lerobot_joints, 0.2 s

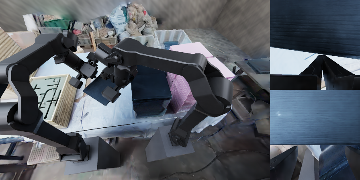R joints 49 93 83 -67 2 -1, 228 18 352, 18 15 -97, 76 -65 4, 60. L joints -5 93 81 -64 17 124, 338 155 352, 21 -30 -93, -72 60 -36, 0. Camera -80 -8 766, 58 -9 -81, -14 -99 0
{"right_j1.pos": 48.8, "right_j2.pos": 92.6, "right_j3.pos": 82.9, "right_j4.pos": -67.1, "right_j5.pos": 2.3, "right_j6.pos": -1.0, "right_grip.pos": 70, "left_j1.pos": -4.6, "left_j2.pos": 93.0, "left_j3.pos": 81.3, "left_j4.pos": -64.2, "left_j5.pos": 16.7, "left_j6.pos": 124.3, "left_grip.pos": 0}

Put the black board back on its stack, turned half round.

{"right_j1.pos": 48.4, "right_j2.pos": 90.0, "right_j3.pos": 81.2, "right_j4.pos": -66.2, "right_j5.pos": 2.6, "right_j6.pos": 0.5, "right_grip.pos": 70, "left_j1.pos": -7.4, "left_j2.pos": 93.9, "left_j3.pos": 83.0, "left_j4.pos": -65.6, "left_j5.pos": 18.1, "left_j6.pos": 124.0, "left_grip.pos": 0}
